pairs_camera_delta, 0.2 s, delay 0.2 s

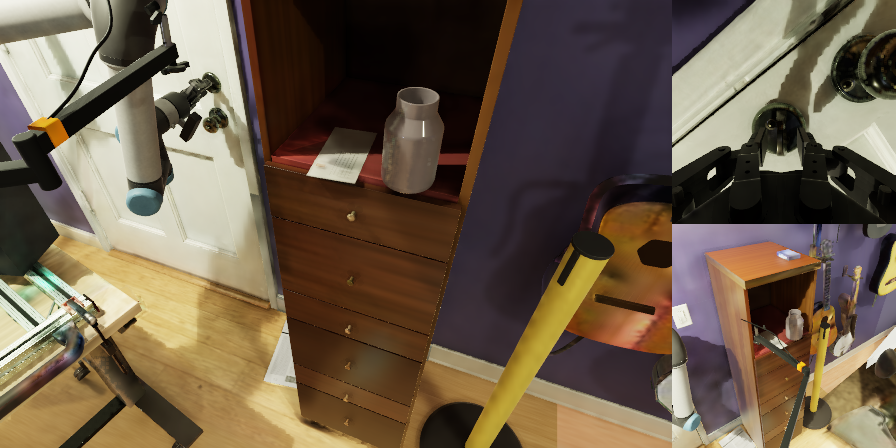R -379 -386 1166, 38 -62 69, -56 45 70, 30. Camera 418, -1 -74 -67

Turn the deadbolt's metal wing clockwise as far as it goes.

position x=+0 y=-1 z=+0 rotation rx=+2.4 ry=-3.9 rz=+3.9 grip=-17
